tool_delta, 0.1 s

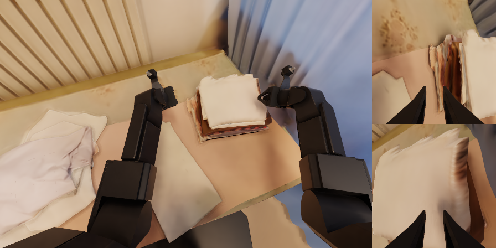R 297 509 419, -34 73 60, 93 35 11, 24. L -63 509 415, 30 73 62, 90 -43 7, 22. Base. Camera 710, -1 86 51, 100 1 0

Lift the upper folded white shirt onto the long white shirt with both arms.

R500505504504495504499 L491528513494494495497 B500500500
